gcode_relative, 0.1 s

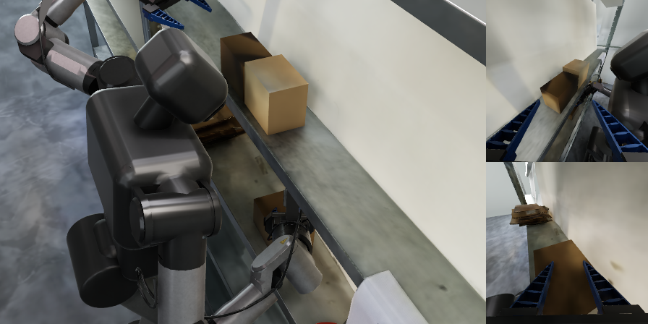R 326 -30 104, 38 85 -37, 91 -41 0, 57. L 192 253 549, 51 -82 -26, -85 -53 0, 100. Camera -175 -914 1163, 29 69 -66, 92 -39 0

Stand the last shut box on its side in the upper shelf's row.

T1 G91 G1 X0.1 Y0.1 Z-1.8 A0.0 B0.0 C0.0 S55.5
T2 G91 G1 X0.0 Y0.0 Z0.0 A0.0 B0.0 C0.0 S101.0
